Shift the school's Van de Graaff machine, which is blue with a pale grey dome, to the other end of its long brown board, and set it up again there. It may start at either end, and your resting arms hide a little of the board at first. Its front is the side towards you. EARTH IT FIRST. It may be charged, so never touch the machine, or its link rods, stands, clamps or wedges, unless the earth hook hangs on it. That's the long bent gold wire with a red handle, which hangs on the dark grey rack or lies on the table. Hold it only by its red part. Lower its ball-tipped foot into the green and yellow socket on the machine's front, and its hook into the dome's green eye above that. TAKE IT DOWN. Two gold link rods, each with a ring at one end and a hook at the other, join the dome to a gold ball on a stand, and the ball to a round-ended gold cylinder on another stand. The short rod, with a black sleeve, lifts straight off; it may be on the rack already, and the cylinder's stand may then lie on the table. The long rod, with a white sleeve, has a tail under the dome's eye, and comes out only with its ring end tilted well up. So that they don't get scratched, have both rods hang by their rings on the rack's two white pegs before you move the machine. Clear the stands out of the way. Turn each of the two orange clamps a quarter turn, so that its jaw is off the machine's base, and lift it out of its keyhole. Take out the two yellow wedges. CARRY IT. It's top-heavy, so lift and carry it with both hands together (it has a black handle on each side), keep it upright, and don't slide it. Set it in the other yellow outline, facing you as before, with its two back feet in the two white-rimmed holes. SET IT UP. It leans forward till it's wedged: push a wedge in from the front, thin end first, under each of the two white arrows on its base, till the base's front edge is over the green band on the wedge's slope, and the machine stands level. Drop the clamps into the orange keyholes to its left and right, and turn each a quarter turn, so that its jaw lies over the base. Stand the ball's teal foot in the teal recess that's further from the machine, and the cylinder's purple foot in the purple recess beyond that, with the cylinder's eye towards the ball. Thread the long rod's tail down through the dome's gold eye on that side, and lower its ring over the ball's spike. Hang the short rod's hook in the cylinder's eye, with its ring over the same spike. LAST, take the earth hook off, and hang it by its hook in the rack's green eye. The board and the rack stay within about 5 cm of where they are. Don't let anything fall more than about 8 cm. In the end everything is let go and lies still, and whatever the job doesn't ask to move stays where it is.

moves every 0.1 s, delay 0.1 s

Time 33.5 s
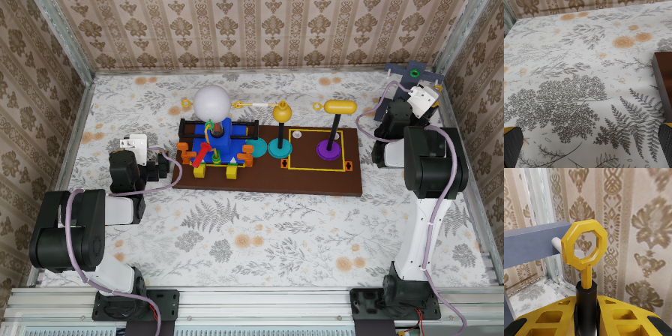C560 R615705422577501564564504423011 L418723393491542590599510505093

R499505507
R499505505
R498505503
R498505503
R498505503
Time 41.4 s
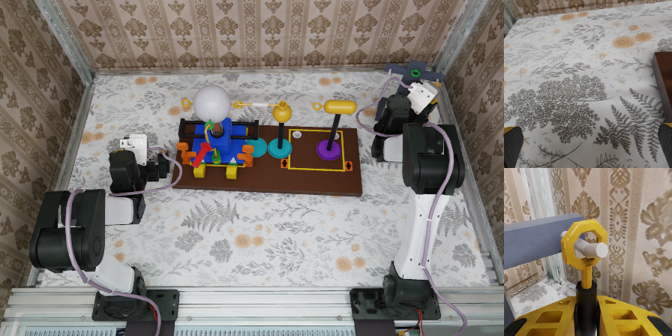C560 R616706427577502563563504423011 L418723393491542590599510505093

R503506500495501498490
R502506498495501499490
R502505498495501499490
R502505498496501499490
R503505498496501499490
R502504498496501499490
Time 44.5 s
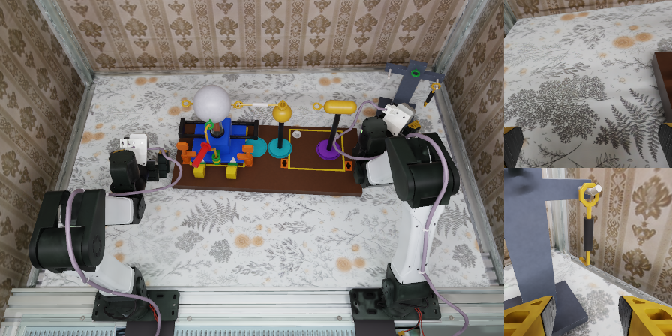C560 R598711410573507568568496427043 L418723393491542590599510505093

R470489479506492504500
R469491477505492504500
R463494471504490504500
R471492478505492504500
R473491478505492505500
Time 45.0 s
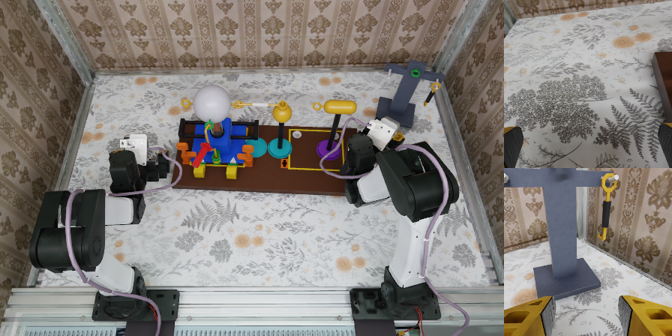C560 R585712402564509576577496436043 L418723393491542590599510505093

R471493475504492505500
R464496470503491505500
R471495477503493504500
R473497479502493504500
R471498478500492503500
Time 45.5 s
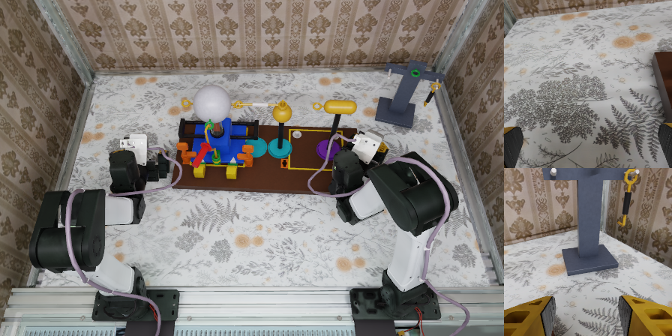C560 R573713394555511583584497445043 L418723393491542590599510505093

R464500475499489503500
R471500480499491503500
R472502489498492502500
R471503496498492502500
R467503500498491502500
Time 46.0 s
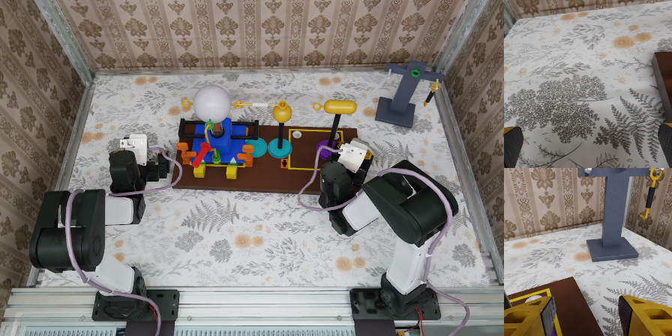C560 R561713389544512589590499456043 L418723393491542590599510505093

R466501503498491502500
R475503503498493501500
R479506503497494500500
R481508504497495500500
R481506505497495501500
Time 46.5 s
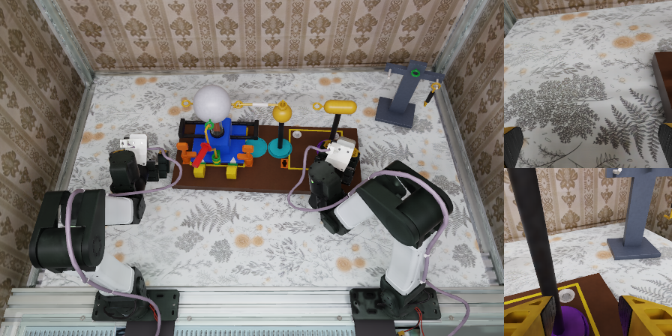C560 R552712391538512592592500462043 L418723393491542590599510505093

R482505505498495501500
R484505503498495501500
R484507503497494500500
R483506503497494500500
R482505504498494501500
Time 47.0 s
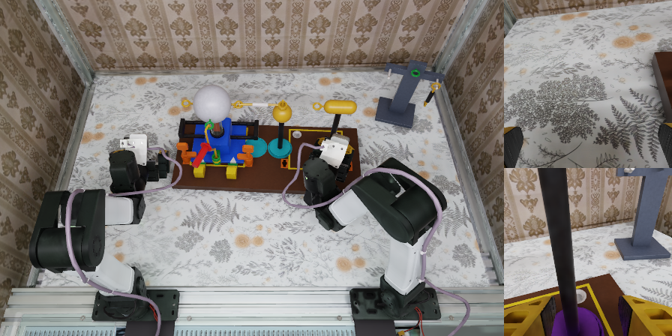C560 R549712393537512592593500463043 L418723393491542590599510505093

R484505502497494501500
R487506500497494500500
R489506499497495500500
R489505499498495501500
R490505499498495501500
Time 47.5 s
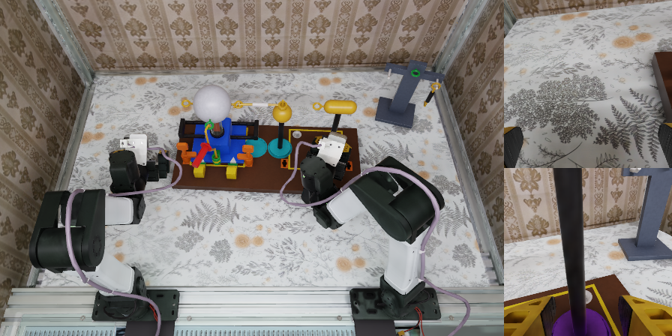C560 R548712394536513592593500463043 L418723393491542590599510505093

R490505499498495501500
R491504499498496500500
R494503499499497500500
R497502499
hold
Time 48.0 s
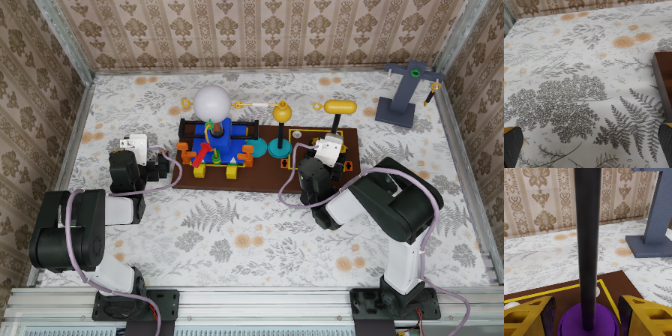C560 R545714394532514594595500467043 L418723393491542590599510505093

hold
hold
R503500507
R504500513500499500500
R505499517
R506496517502499501500
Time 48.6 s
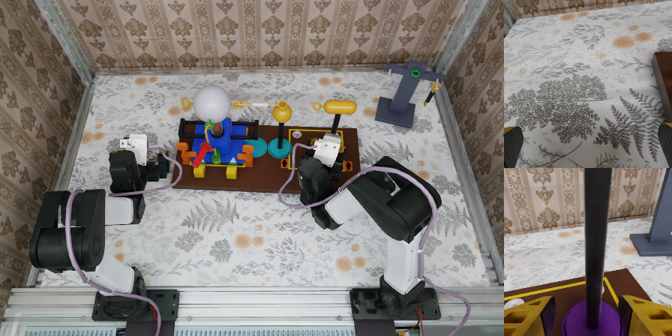C560 R544715395530515594595500469043 L418723393491542590599510505093

R507496514
R507496512
R507494512503501500500
R508492513503502500500
R508491513504503500500
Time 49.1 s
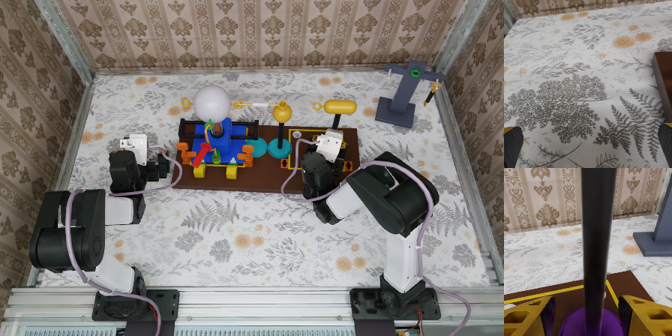C560 R546717399530517594595500470043 L418723393491542590599510505093

R508491512503503500500
R507492509503502500500
R506492506503501500500
R506493505
R505493504
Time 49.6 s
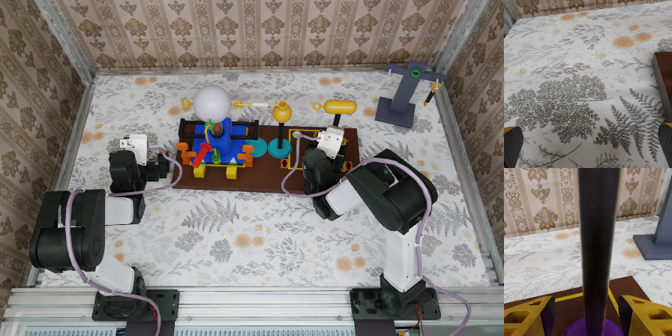C560 R546716401530516594595501469043 L418723393491542590599510505093

R506493504503502499500
R505493504
R503494503
R501495502
R500497501
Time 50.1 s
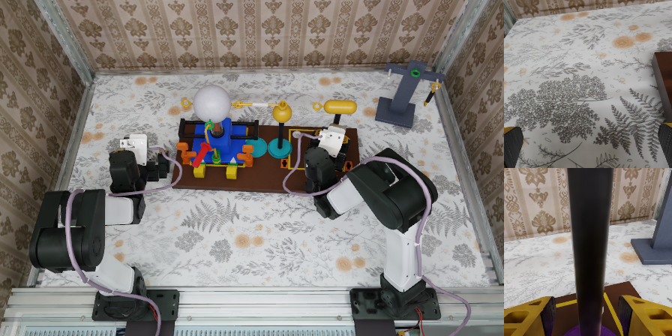C560 R548715402531514594595500468043 L418723393491542590599510505093

hold
hold
hold
hold
R500501499499500500460
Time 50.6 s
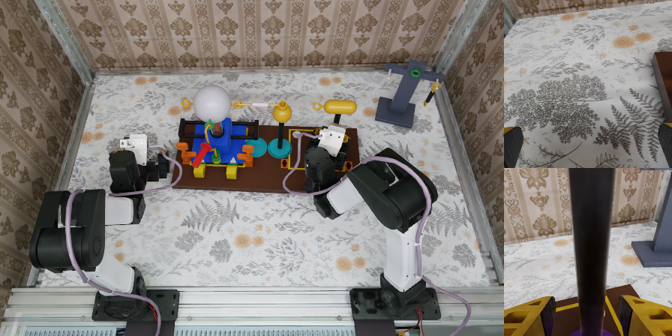C560 R548714402531514594595501468043 L418723393491542590599510505093

R500501499499500500460
R500501499499500500480
R500501500499500500486
R499501500499500500486
R499500500499499500486
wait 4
R500494499498500499490
R501487498497500499490
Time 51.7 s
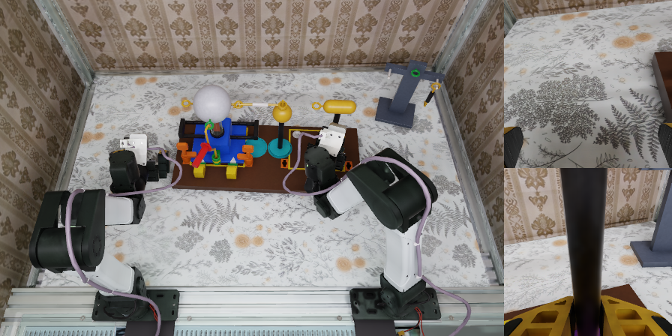C560 R548714402532514594595500468015 L418723393491542590599510505093

R501478497496500498490
R501469496497499499490
R497458499498497500490
R491448503500494501490
R481437510501488503490
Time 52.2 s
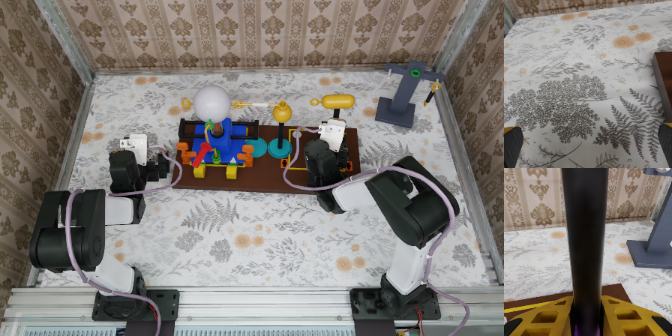C560 R548709401530522593595492471015 L418723393491542590599510505093

R474432515500483503490
R468427518500479503490
R465423520500477503490
R460431524500474502490
R456440527501472502490
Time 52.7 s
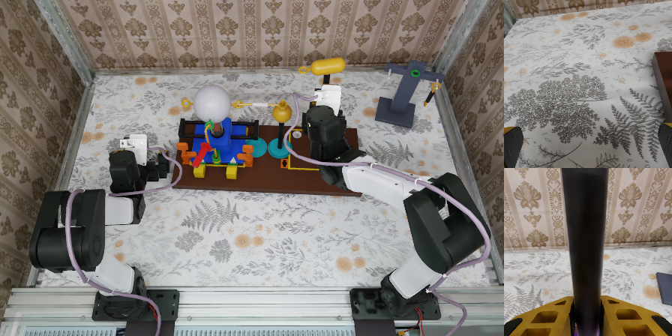C560 R537686408508527596600496493015 L418723393491542590599510505093

R455448529502471502490
R454456531503470502490
R454468533503470501490
R454473532504469501490
R456475530506469502490
